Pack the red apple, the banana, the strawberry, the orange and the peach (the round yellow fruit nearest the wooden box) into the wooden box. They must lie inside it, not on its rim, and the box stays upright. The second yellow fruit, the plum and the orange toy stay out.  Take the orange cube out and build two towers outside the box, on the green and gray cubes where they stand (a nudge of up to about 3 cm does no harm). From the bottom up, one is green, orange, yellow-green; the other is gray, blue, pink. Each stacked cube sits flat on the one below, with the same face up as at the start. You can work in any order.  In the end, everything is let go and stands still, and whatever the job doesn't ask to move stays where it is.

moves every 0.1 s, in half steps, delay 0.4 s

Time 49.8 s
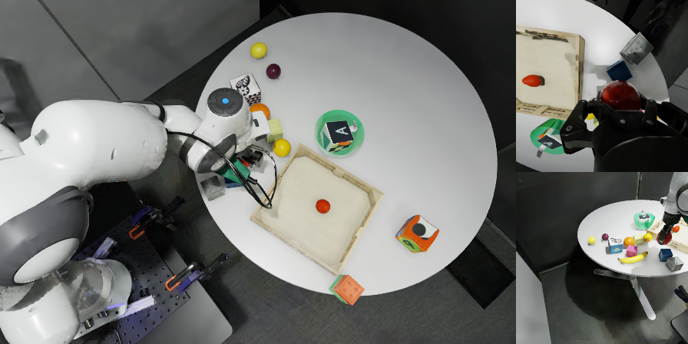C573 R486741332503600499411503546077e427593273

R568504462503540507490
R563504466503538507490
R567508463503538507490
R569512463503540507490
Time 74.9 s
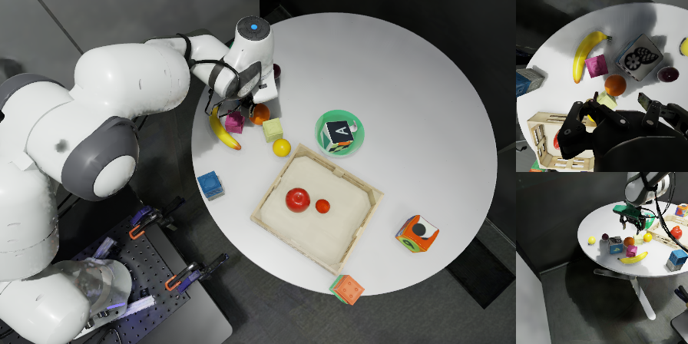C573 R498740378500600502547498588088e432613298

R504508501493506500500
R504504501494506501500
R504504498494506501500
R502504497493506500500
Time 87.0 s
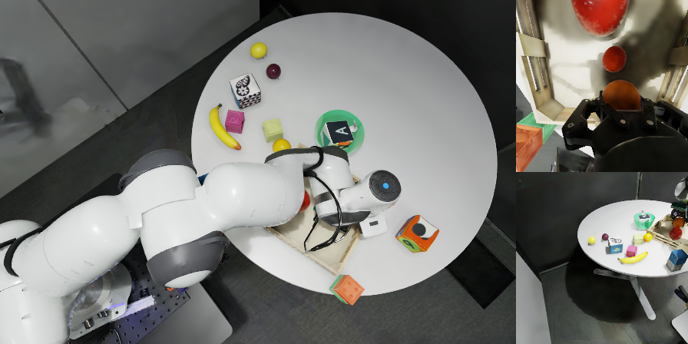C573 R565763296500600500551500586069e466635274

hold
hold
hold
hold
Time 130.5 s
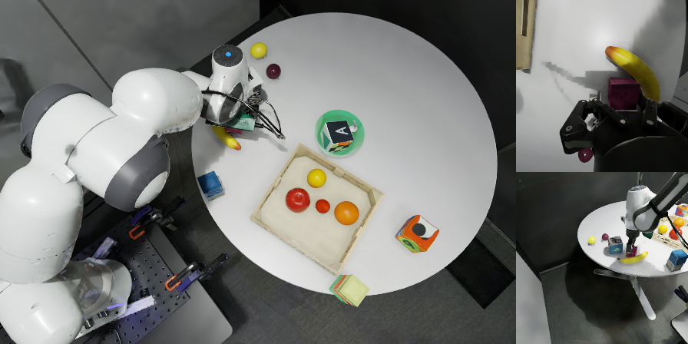C573 R481762374500600499402500518078e441619296

R496494492500500500460
R494496491500500500460
R496496492500500500460
R496496495500500500460
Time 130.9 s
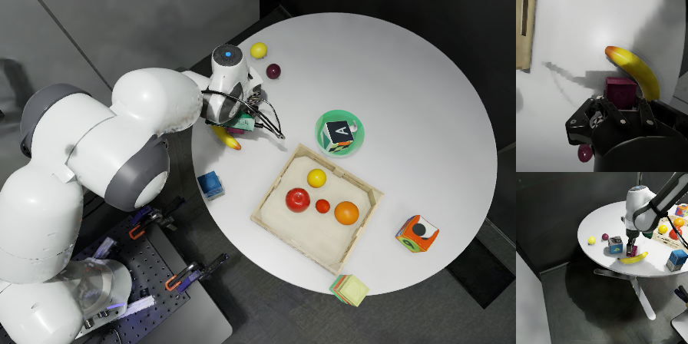C573 R481762374500600499402500518049e441619296

R498496496
R501496498
R502496501
R503496502
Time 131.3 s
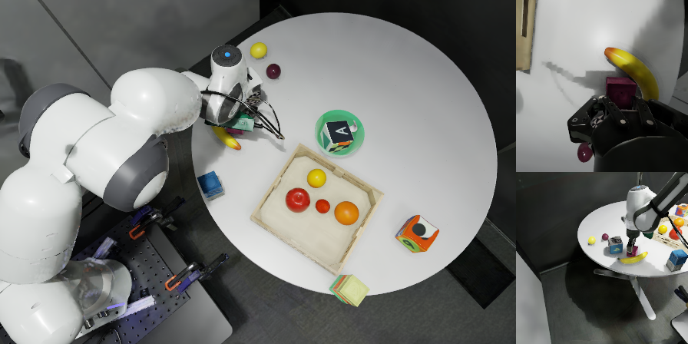C573 R481761374500600499402500518045e440618296

hold
hold
hold
hold
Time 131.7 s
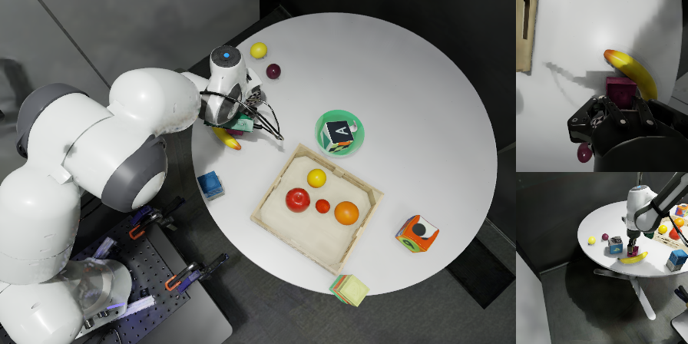C573 R480761373500600499402500518045e440617296

R498486496
R496472492
R495442489
R492418490500498500490
R482396466499488502490
R469384442498478503490
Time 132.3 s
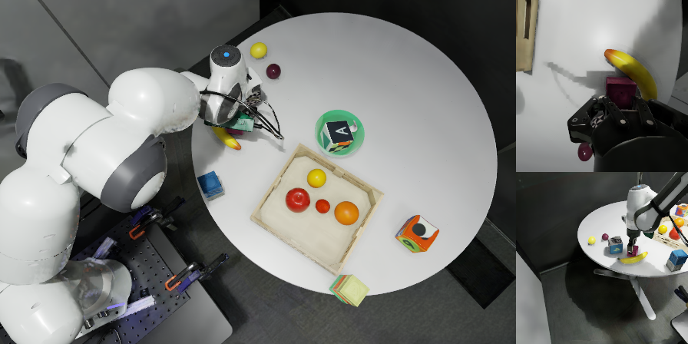C573 R481760373501600499402501518045e440617295

R458388406497468505490
R449394377498464506490
R448416372498464506490
R448432379498468506490
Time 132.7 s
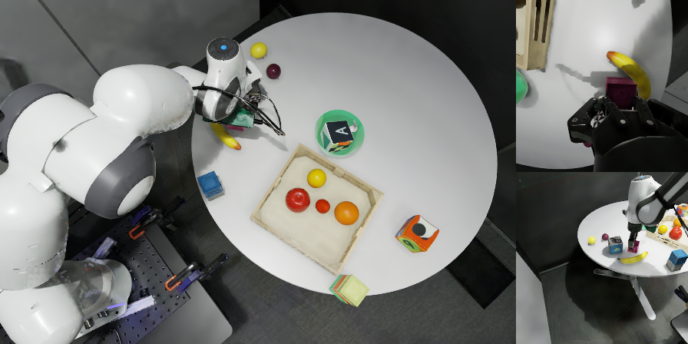C573 R482752373503600501402502518045e438612292

R450444390499470504490
R457460424501476503490
R463462431502476501490
R463460433503474502490
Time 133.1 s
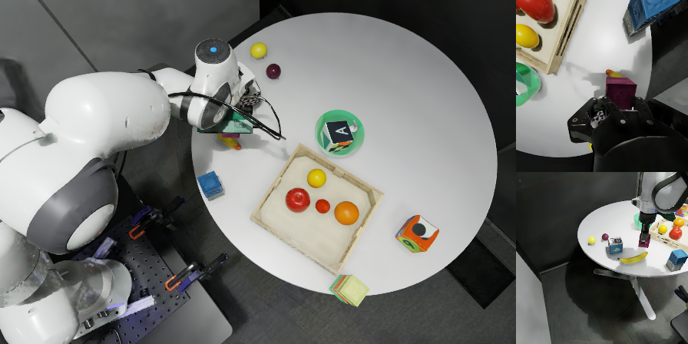C573 R478737360502600500400502503045e431599280

R465458427505474503490
R465454420503472502490
R468452417504472501490
R470458431504474501490
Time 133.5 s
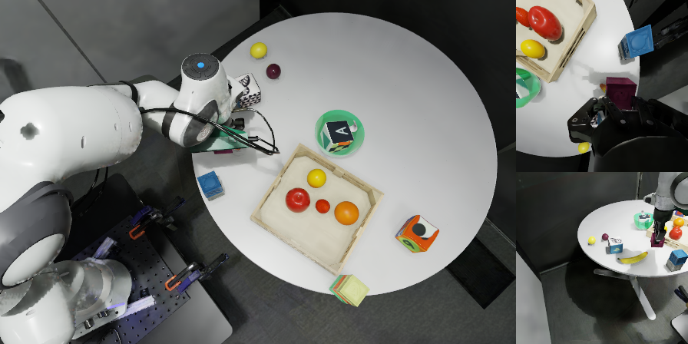C573 R472731344501600498401501490045e421590270

R473464437506476499490
R476470447503476499490
R480474455503478499490
R488478472504484501490
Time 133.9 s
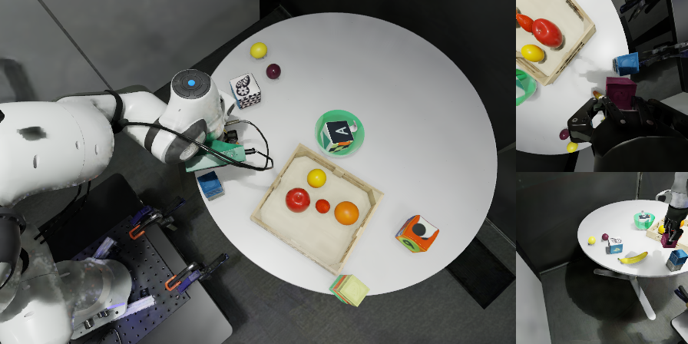C573 R468727333500600498402500480045e413586264

R490484479504486501490
R494488484504486501490
R495492487504486501490
R497492491506486502490
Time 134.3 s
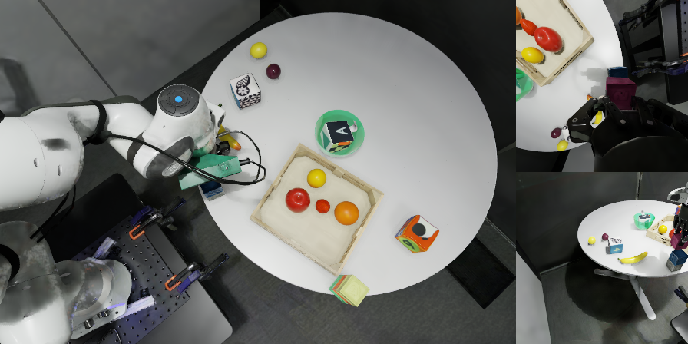C573 R464724322501600498405500469045e403583258

R499492494506488502490
R500496500506488502490
R501500506506490499490
R502504508506490499490
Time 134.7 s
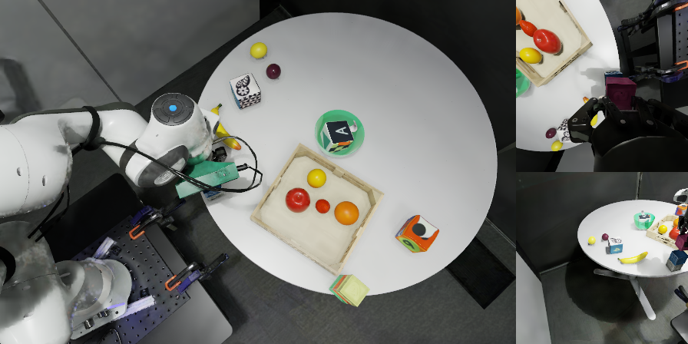C573 R462724318501600498406500465045e399582256

R502500511504492501490
R505496513504492501490
R507494517504492501490
R507492517504494501490
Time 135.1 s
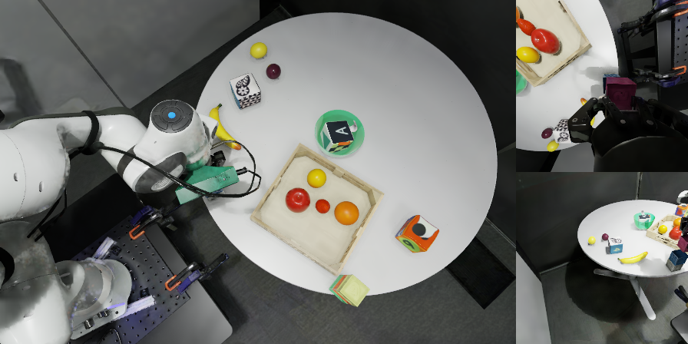C573 R462725315501600498408500462045e398582255

R507492517504494501490
R507492517504494501490
R507492517504496501490
R506494516
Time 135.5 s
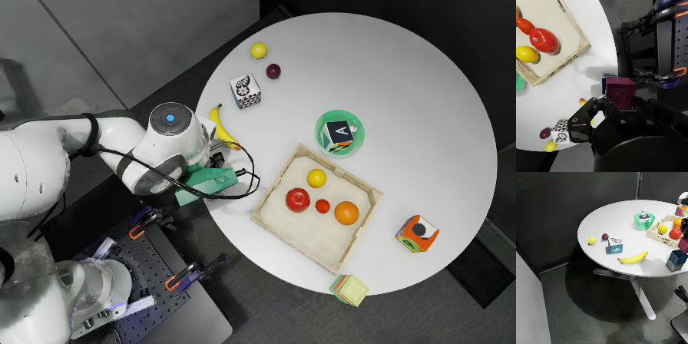C573 R461726314501600498408500461045e398582255

R504496512
R500498507
R498502503
R497504501
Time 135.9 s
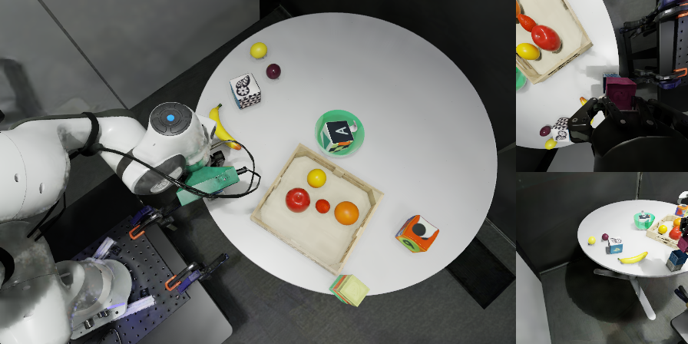C573 R462725315501600499409500459045e398582255

R497504501
R497504501
hold
hold
